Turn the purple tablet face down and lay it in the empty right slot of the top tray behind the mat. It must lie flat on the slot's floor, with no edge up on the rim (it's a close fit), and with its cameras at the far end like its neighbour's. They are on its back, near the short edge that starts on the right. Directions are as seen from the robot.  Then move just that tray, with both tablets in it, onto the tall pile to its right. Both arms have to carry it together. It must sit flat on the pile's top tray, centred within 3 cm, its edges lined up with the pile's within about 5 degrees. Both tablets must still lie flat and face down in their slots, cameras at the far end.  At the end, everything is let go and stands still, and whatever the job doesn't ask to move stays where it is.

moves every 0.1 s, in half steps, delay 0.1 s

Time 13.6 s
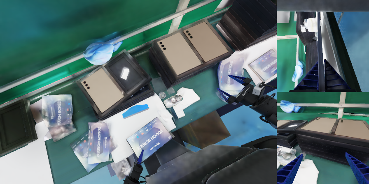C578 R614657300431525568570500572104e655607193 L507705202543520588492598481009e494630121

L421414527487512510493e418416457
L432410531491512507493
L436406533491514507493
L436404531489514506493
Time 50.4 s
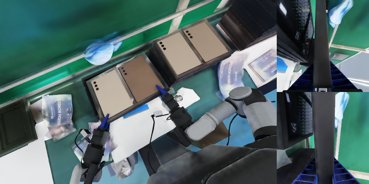C578 R524662295440520577485402514025e617632268 L462665256525510596487402513025e450620136

R531482508e532492491 L528480505503506497490
R529482507e532492489 L528480505505506498490
R531482510504504501490 L528480505504506500490
R526484510 L524482505504506500490
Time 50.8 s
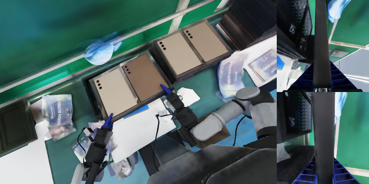C578 R529659295440519578486402513025e623630267 L467663257528508596487402512025e449620136

R525484512 L524482505503506499490
R529484514 L527478508503506499490
R530482516504502501490 L528476511504508500490
R528482515 L528478511504508500490
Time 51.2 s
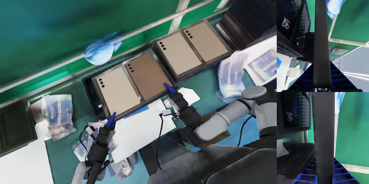C578 R534657296440518578487402512025e627627268 L471660259532507595488401512025e448619137

R528482515504504501490 L526478510503506499490
R529484514 L526478510503506499490
R529482514 L526478510503508499490
R525484514 L525480508503506499490
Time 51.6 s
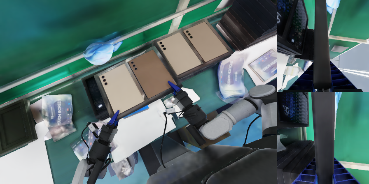C578 R539654298441517579488401512025e632623268 L476657261536507593488401511025e447619139

R526488515 L524484510503506499490
R529490518504502501490e526480493 L528486511503506499490
R531490519 L529486514503506499490
R531490519 L527486513503506499490
